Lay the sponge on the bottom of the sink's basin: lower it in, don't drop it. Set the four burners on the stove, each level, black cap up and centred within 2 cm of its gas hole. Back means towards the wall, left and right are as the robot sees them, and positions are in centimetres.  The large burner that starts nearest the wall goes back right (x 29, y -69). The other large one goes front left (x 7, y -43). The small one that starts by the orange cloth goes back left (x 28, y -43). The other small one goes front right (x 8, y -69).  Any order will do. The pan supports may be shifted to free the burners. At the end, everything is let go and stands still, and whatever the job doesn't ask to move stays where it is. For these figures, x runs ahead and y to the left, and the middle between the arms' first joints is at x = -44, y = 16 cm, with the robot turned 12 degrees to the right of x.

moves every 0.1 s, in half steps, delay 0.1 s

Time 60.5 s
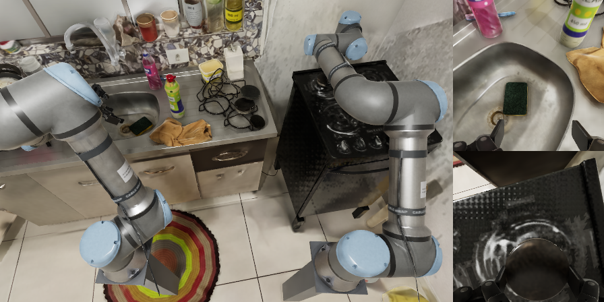C557 R618729499500600500510500600078 L375735453538584538570500429087

R500526500
R500522500
R500518500
R500514500
R500508500
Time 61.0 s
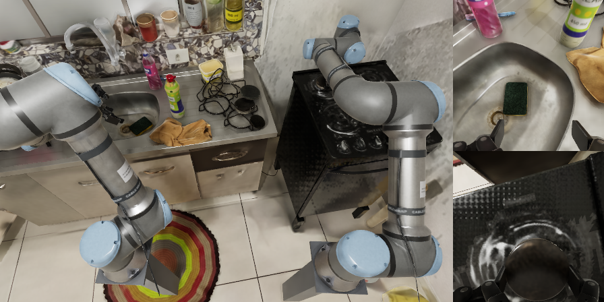C557 R618733499500600500510500600078 L375735453538584538570500429087

R500504500500500500514
R500502500500500500509
R500500500500500500509
R500500500500500500509
R500500500500500500508
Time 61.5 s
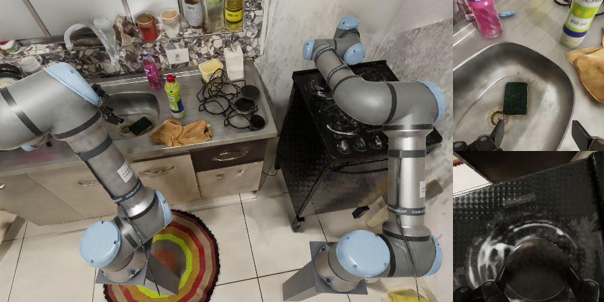C557 R618734499500600500510500600083 L375735453538584538570500429087

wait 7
R500490500
R500480500
R500468500
R500458503
R500450503
